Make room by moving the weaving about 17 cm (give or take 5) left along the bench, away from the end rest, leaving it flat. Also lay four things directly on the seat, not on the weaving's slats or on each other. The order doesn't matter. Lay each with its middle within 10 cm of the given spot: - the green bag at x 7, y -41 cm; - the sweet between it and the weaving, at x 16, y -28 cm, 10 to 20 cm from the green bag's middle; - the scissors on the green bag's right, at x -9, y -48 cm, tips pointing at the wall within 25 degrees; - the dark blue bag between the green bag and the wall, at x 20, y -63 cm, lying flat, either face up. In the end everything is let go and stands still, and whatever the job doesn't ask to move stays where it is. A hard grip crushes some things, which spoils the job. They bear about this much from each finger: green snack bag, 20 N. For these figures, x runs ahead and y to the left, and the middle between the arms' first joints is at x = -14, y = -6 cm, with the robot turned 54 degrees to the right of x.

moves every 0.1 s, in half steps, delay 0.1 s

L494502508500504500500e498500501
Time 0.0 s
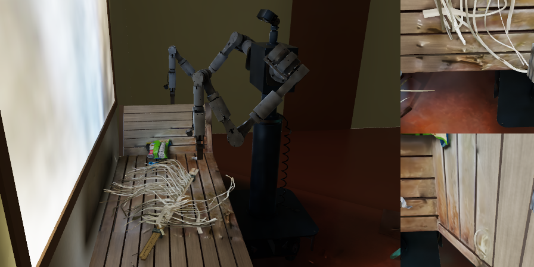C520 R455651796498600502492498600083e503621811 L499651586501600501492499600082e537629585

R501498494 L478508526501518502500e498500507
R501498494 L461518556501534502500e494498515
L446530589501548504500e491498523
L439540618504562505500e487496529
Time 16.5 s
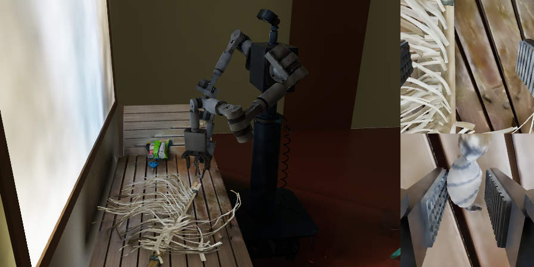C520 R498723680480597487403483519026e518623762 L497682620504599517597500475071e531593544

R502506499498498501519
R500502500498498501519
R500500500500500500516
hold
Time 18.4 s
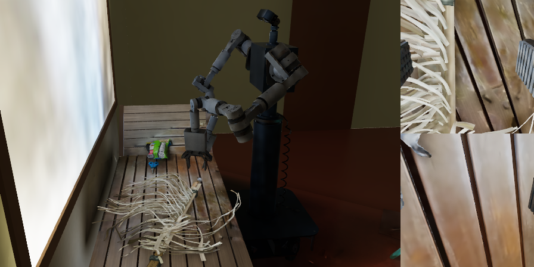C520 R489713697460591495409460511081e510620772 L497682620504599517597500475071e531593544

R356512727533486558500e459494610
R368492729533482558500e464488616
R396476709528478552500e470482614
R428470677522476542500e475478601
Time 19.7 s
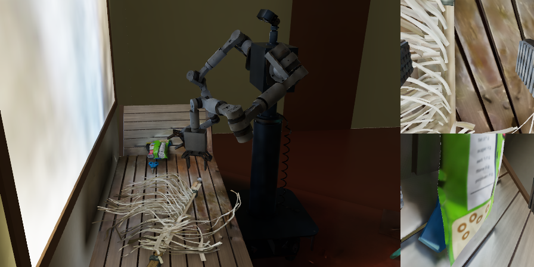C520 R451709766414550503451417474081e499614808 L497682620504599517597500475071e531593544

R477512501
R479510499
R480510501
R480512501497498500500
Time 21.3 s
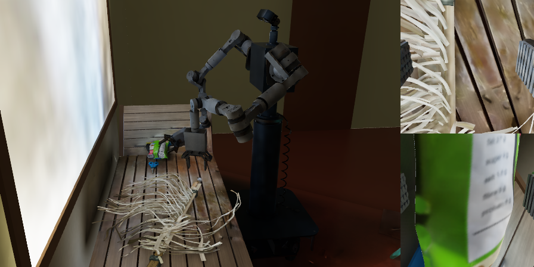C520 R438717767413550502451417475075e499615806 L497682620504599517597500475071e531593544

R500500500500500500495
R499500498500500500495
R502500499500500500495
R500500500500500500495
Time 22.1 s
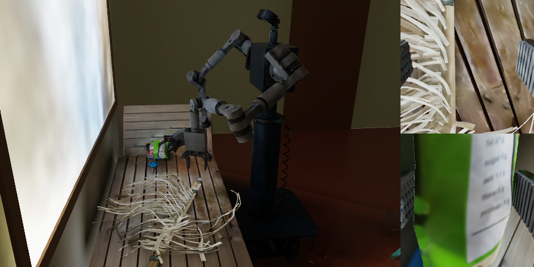C520 R438717767413550501451416475059e499615806 L497682620504599517597500475071e531593544

hold
hold
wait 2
R502478493500500500495
R506456485500500500495
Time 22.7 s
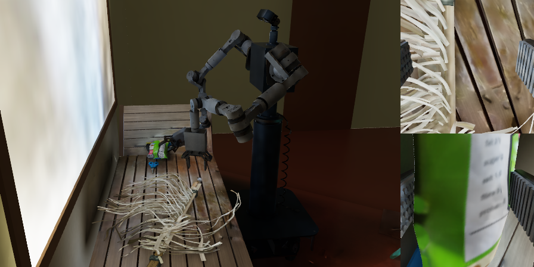C520 R438716766414550501451417475057e498614806 L497682620504599517597500475071e531593544

R517446467492494496495
R530446457485488492500
R534446453482484491500
R533446455482484491500
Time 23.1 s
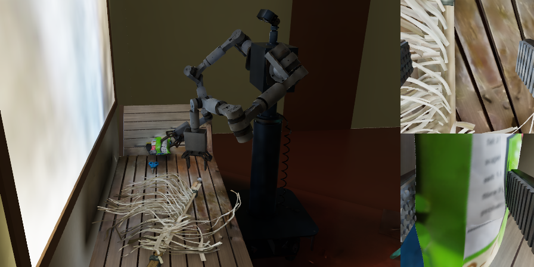C520 R445704757417554490448417479053e493607810 L497682620504599517597500475071e531593544

R519468476491492495500
R502490496
hold
hold
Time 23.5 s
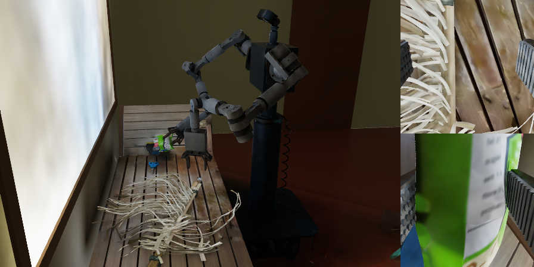C520 R447700754418556485447417480053e492605810 L497682620504599517597500475071e531593544

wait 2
R516510476497498500500e507514486
R562534418492492496500e524546451
R614554353488486492500e548576414
R646554322484486490500e567586393
R642538333482488491500e572574399
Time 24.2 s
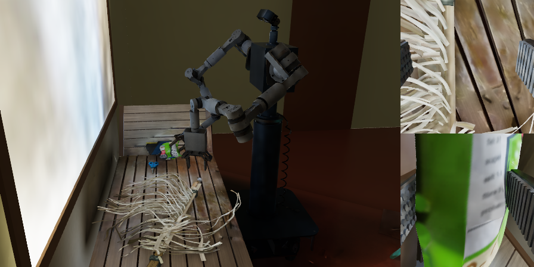C520 R462708734421557476446418482053e497612801 L497682620504599517597500475071e531593544

R601520387489492493500e552546431
R546506452495496497500e523518471
R508500491
hold
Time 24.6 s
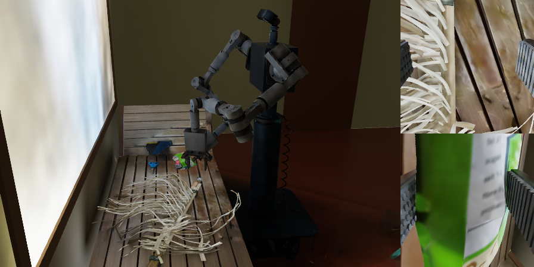C520 R479711714425558468444419485053e506622789 L497682620504599517597500475071e531593544

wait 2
R501512502
R500520500
R501524502
R500524500
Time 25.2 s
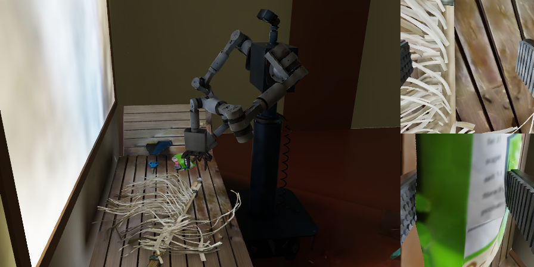C520 R478714715424557469444418485053e507623789 L497682620504599517597500475071e531593544

R500520500
R502516499
R503514500e515514508
R501512502e515512511
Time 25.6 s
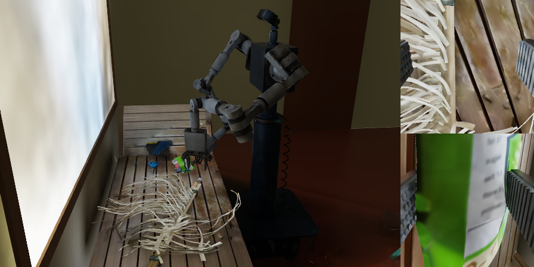C520 R479718715424557468444418485053e509624788 L497682620504599517597500475071e531593544

R501506502502502499526
R500502500502502499526
R499500498500500500520
R500500500500500500505
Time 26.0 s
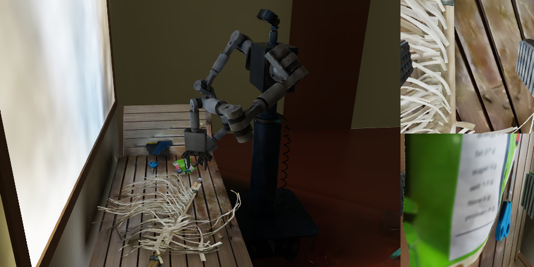C520 R479719715425558469444419485076e511626789 L497682620504599517597500475071e531593544

hold
hold
hold
R518484509
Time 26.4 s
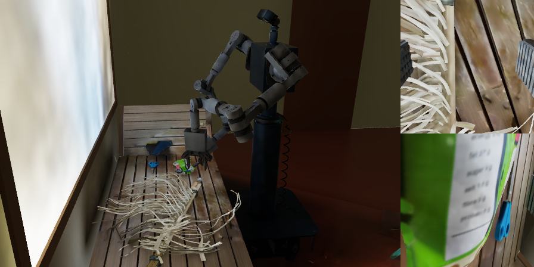C520 R479719715425558469444419485078e511626789 L497682620504599517597500475071e531593544

R536468515
R542466517
R542466517
R542466517
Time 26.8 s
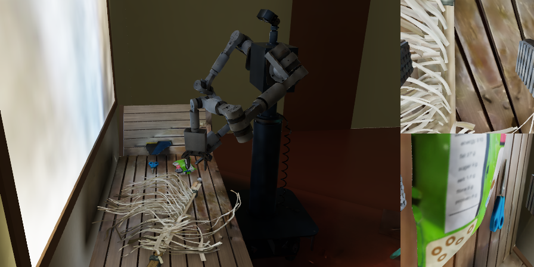C520 R486713717424558469444419486078e510626791 L497682620504599517597500475071e531593544

R542466517e509508524
R499458514495504488500e474480540
R458452512488508476500
R432442512485510476500
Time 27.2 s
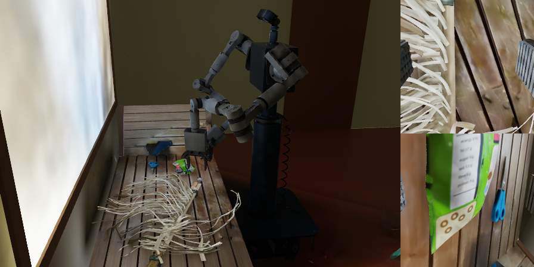C520 R488703720429563468437423490078e505621798 L497682620504599517597500475071e531593544

R435442512487512475500
R434440511487512475500
R434440511487510475500
R456464510493506488500
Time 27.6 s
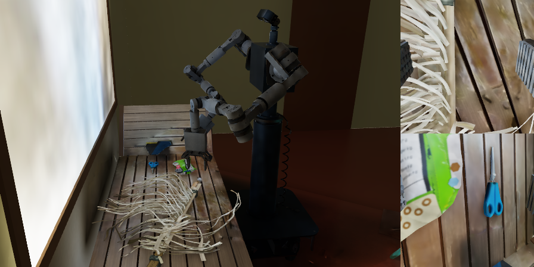C520 R477694722439572467423436501078e494608807 L497682620504599517597500475071e531593544

R481486505
hold
hold
hold
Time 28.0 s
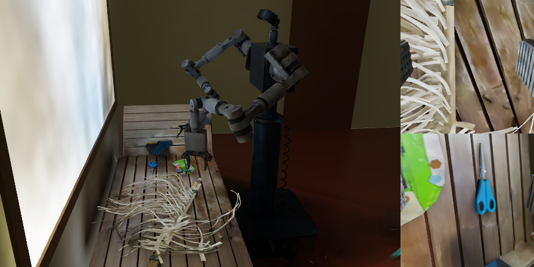C520 R473690724440573467422438504078e490602811 L497682620504599517597500475071e531593544

R496500498e502502499
R484500493501502502500e502504496
R467500486504504502500e506510492
R452498480506506501500e509516490
R439498480504510499500e511520488
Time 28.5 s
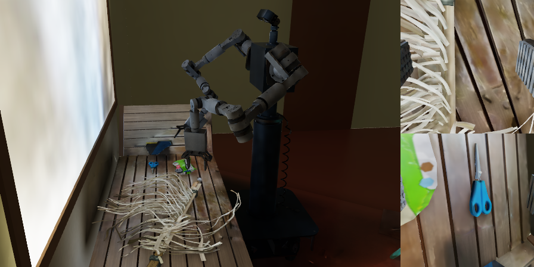C520 R468690721439573469422437504078e491604810 L497682620504599517597500475071e531593544

R431500482504512499500e514524486
R425504485506512495500e516526482
R421506490506514492500e519528479
R419508497505516488500e519530476
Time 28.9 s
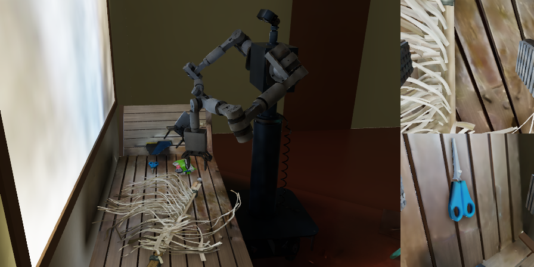C520 R453690718439576478421439507078e494609806 L497682620504599517597500475071e531593544

R424516503504516483500e521530475
R431522511502516480500e522530476
R439528517498514476500e523530478
R451534522494514474500e523528478
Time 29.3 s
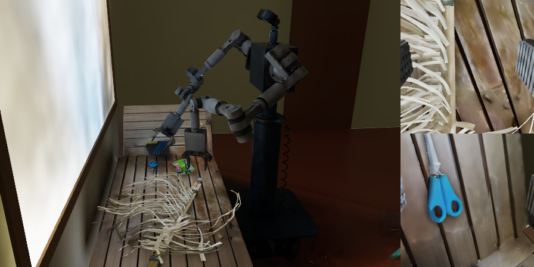C520 R435695720449585487414451515078e499616801 L497682620504599517597500475071e531593544

R462538526490514472500e523528478
R475542526489512471500e523526478
R485546523484510472500e521522478
R495546519481508474500e520520481
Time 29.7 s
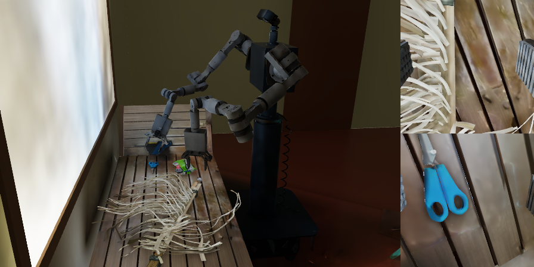C520 R429702725464592484408469524078e503620797 L497682620504599517597500475071e531593544

R501546520481508474500e519520482
R506542513481508477500e516516482
R509536508480508483500e515514487
R511532507483508486500e515514490
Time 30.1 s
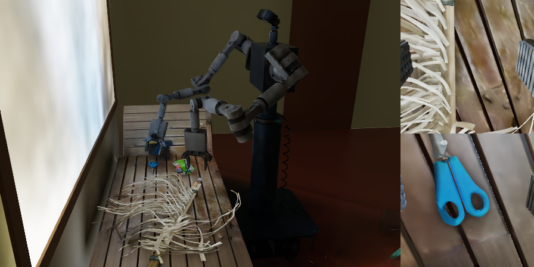C520 R430712728480593470406490532078e506624793 L497682620504599517597500475071e531593544

R512526505485506489500e511510491
R511518501488504492500e508508494
R506510501493504495500e505504496
R503504500e500500497
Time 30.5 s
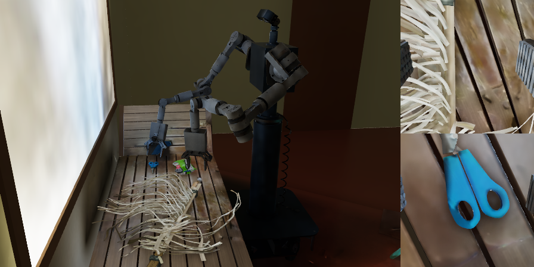C520 R431716729485592464406499535078e508626791 L497682620504599517597500475071e531593544

hold
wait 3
R497510497497498500500
R495518494494498502500
R496520493494500502500
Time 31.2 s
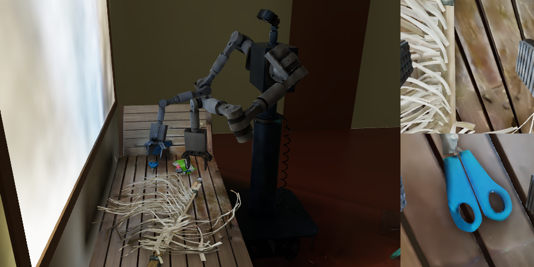C520 R431717728485591462406499535078e508626791 L497682620504599517597500475071e531593544

R498520494494500502500
R496520493494500502500
R496522493493500501500
R498522491493500501500
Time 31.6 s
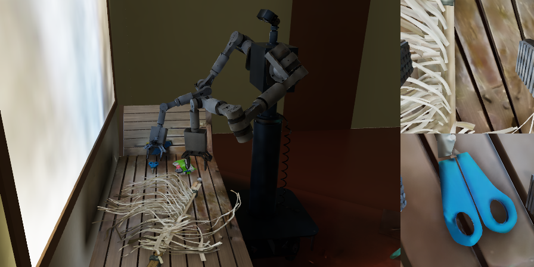C520 R430722727483589457406499535078e509626790 L497682620504599517597500475071e531593544

R496520493493500504500
R498518494494500502500
R498516494496500501500
R499512496
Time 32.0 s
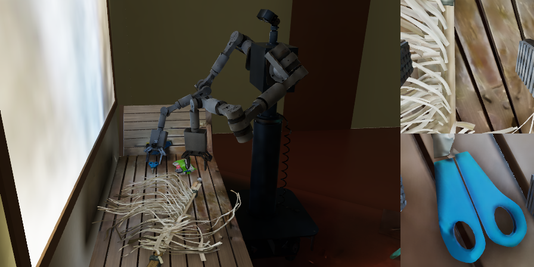C520 R430726726482587453406499534078e508625788 L497682620504599517597500475071e531593544

R499508496496500501500
R499504498497500500460
R500502500499500498460
R500500500500500500460
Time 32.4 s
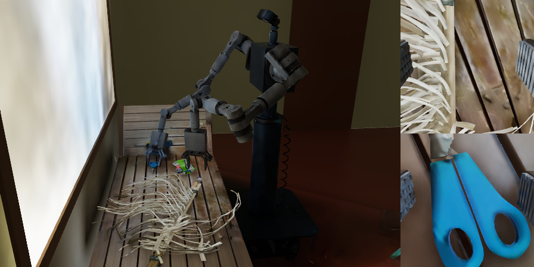C520 R429727725482585451406500534059e507624787 L497682620504599517597500475071e531593544

R500500500501500502476
R502500499500500500482
R500502500500500500482
R501502502500500500482
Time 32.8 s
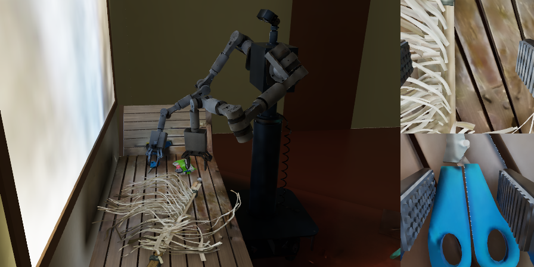C520 R429727724482585451406500534044e508625787 L497682620504599517597500475071e531593544

R507478502
R511456501
R537438513501514502490
R563426529501528502490
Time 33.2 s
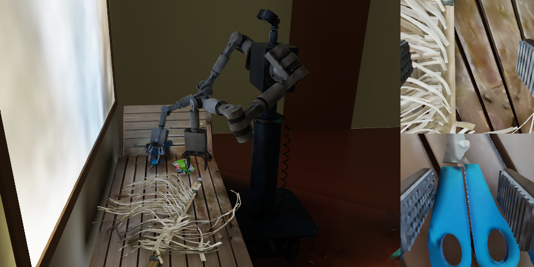C520 R432720724481585451407500537044e513629791 L497682620504599517597500475071e531593544

R581428534501528502490
R575424534500530503490e596544553
R572422531498530501490e586532541
R575422531500528500490
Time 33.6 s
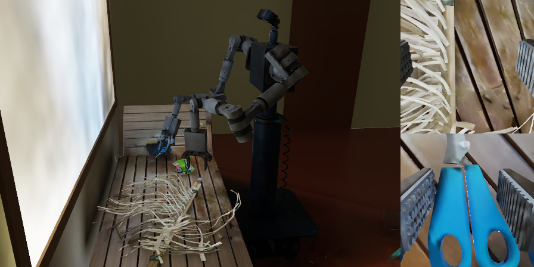C520 R447703730470585457418500557043e534641802 L497682620504599517597500475071e531593544

R572422531501530502490
R573422528500530503490
R573420528498532501490e555510509
R582442562504536492490e244302780
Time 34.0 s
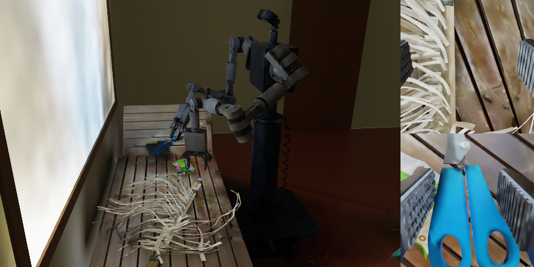C520 R463687738461585466434500575043e545643807 L497682620504599517597500475071e531593544

R540454516501516502490
R527488548508508501490e240288703
R515508571512508498490e336340626
R497508559510504499490e431416555
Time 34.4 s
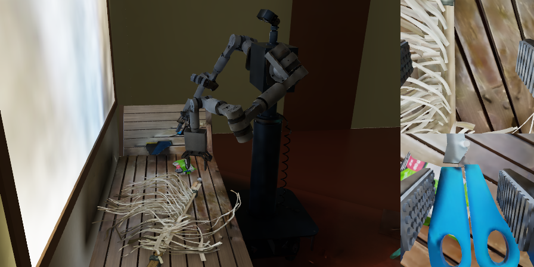C520 R470678736457584467441502581044e519626832 L497682620504599517597500475071e531593544

R496500517
hold
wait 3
R501506502500502500490e502502499
R507522505500508497490e502506493
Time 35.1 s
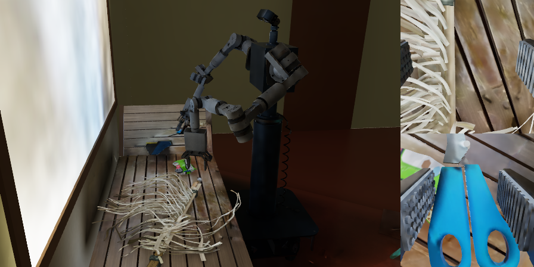C520 R469679741457585470443500582044e512617838 L497682620504599517597500475071e531593544

R515542508502516493490e503510487
R523558512504522492490e503514482
R530570514504524492490e506516479
R534578516503526495490e508518478
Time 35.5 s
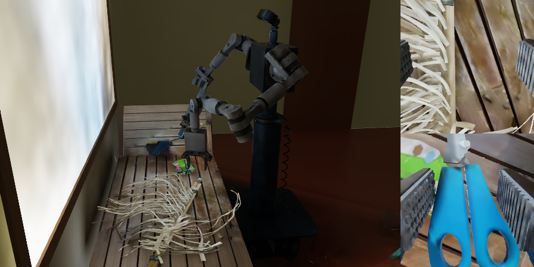C520 R473689743457587477454501589044e513619835 L497682620504599517597500475071e531593544

R538580521505530496490e507518474
R541578521503528497490e507518471
R538572518501526502490e508518472
R537566519501524504490e508518472
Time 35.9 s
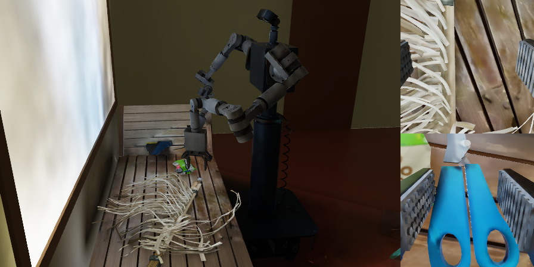C520 R481708749454588490478500597044e514623829 L497682620504599517597500475071e531593544

R533554514501518507490e507516474
R526544512501516507490e505514475
R522534508498512507490e505510478
R515524503498508507490e504508486
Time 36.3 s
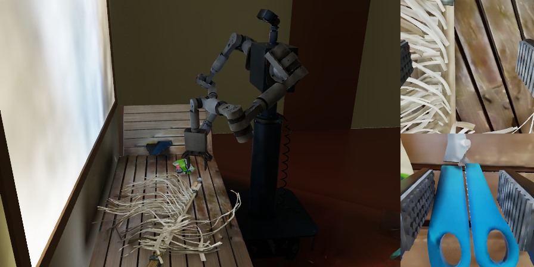C520 R486716752449586495490499599044e516626825 L497682620504599517597500475071e531593544

R510514502e502504490
R503504500e500502497
hold
hold
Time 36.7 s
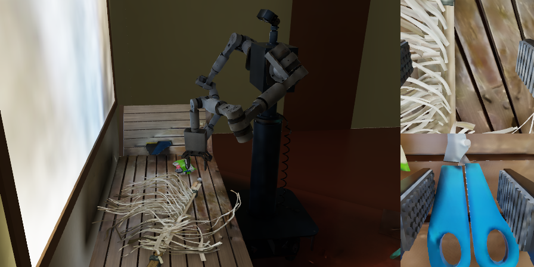C520 R488719752448585496492499600044e516627823 L497682620504599517597500475071e531593544

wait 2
R502510499
R500520500
R501524502
R502524499
R502520499
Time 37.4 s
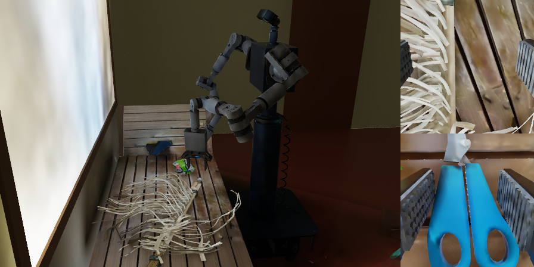C520 R487722752447585496492499600044e517628822 L497682620504599517597500475071e531593544

R500516500
R501514502
R503512500
R502506499500502500524
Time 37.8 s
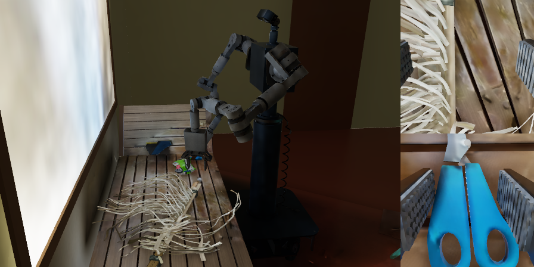C520 R487726752447585496492499600044e518629822 L497682620504599517597500475071e531593544

R500500500500502500524
R502500499499500498522
R500500500500500500507
hold
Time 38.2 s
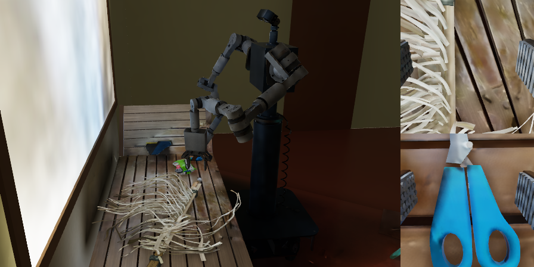C520 R488726751447585496492500600067e518629821 L497682620504599517597500475071e531593544

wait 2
R500476500
R500450500
R478446508508508504460
R457450517518518506460
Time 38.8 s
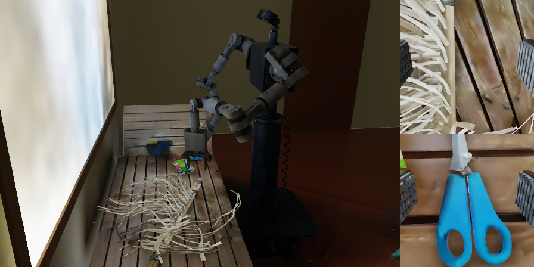C520 R487720753447585499494498600062e517628821 L497682620504599517597500475071e531593544

R471472506511512504460
R492492494500502500464
R502500499500500500484
hold
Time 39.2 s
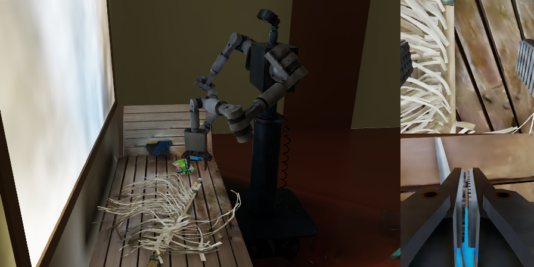C520 R482715754445583507501492600001e514627817 L497682620504599517597500475071e531593544

hold
hold
R443498522507504502500e477484501
R320480571519512505500e433444501
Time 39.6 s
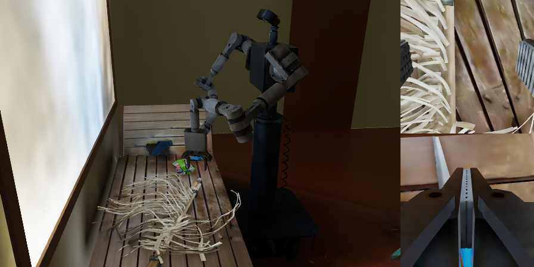C520 R481715754446583508501491600000e512626817 L497682620504599517597500475071e531593544

R230444604522522508500e404412504
R272430588512522508500e422422503
R400460539504510505500e466462503
R481490508
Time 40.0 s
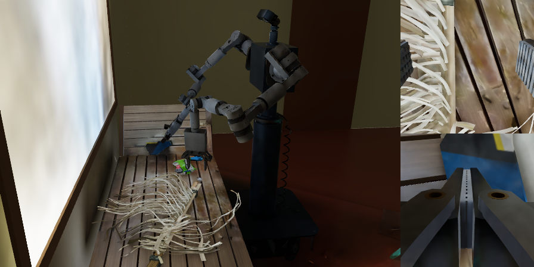C520 R439706772444579525514479597000e499613817 L497682620504599517597500475071e531593544

hold
hold
hold
R495508507
R490518513
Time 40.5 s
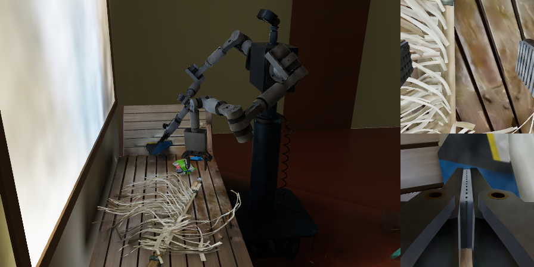C520 R438706772444579525514479597000e499613817 L497682620504599517597500475071e531593544

R488522517
R489520515
R490520513
R489522515
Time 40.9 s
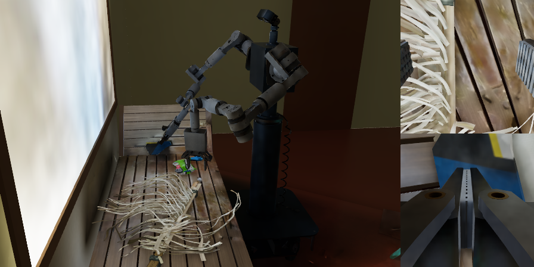C520 R436710774444579525514480597000e499613818 L497682620504599517597500475071e531593544

R488522517
R490518516
R496518501
R500522487
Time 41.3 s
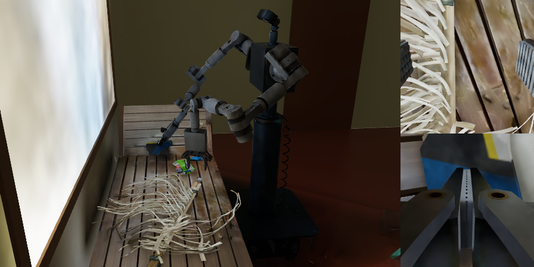C520 R433715777444579525514479597000e500614818 L497682620504599517597500475071e531593544

R503524482
R503520485
R501518486
R502522483
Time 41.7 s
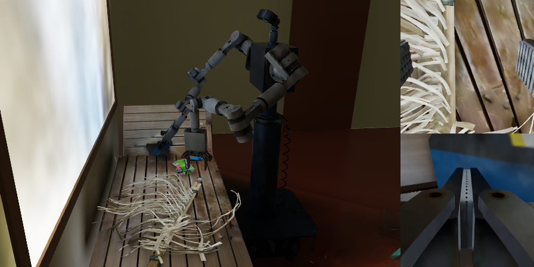C520 R434719774444579525514479597000e501617813 L497682620504599517597500475071e531593544

R502524480
R501518486
R502514483
R499516477
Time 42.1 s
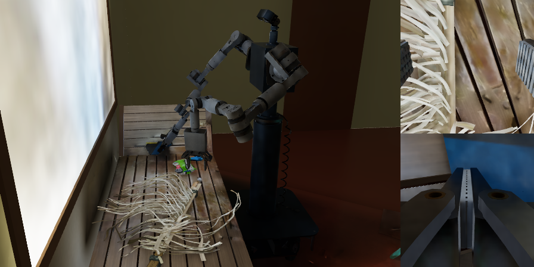C520 R433723771444579525514479597000e503619809 L497682620504599517597500475071e531593544

R501516473
R500512482
R496506480497498500500
R495500475496496501500
